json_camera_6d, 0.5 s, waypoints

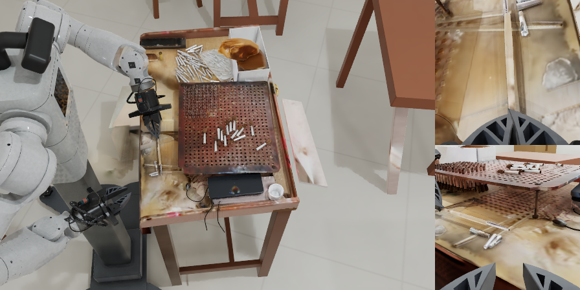R -284 151 1283, 73 -43 54, 67 63 -41, 21. L -210 -33 1434, 24 94 26, -97 22 12, 3. Camera 1203, 0 -55 -84
{"right": {"position": [-0.284, 0.151, 1.283], "rotation": [0.164, -0.654, -0.738, 0.667, 0.625, -0.405], "gripper": 0.021}, "left": {"position": [-0.210, -0.033, 1.434], "rotation": [-0.060, 0.278, -0.959, -0.968, 0.217, 0.124], "gripper": 0.003}}

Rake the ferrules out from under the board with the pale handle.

{"right": {"position": [-0.263, 0.130, 1.292], "rotation": [0.209, -0.725, -0.656, 0.775, 0.533, -0.341], "gripper": 0.020}, "left": {"position": [-0.218, -0.127, 1.496], "rotation": [0.098, 0.255, -0.962, -0.990, 0.121, -0.068], "gripper": 0.000}}
